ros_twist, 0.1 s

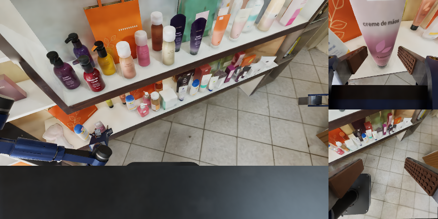R 284 -443 552, 55 -3 -84, -1 -100 3, 75. L 427 369 55, 79 24 -56, 30 -95 1, 63. Base. Camera 21 -1 925, 53 -1 -85, 0 -100 1

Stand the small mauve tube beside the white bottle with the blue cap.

right_twist: {linear: {x: 0.000, y: 0.000, z: 0.000}, angular: {x: 0.00, y: 0.00, z: 0.00}}
right_gripper: {position: 0.075}
left_twist: {linear: {x: -0.064, y: -0.025, z: 0.045}, angular: {x: -0.03, y: -0.03, z: 0.03}}
left_gripper: {position: 0.064}
cmd_vel: {linear: {x: 0.000, y: 0.000}, angular: {z: 0.00}}
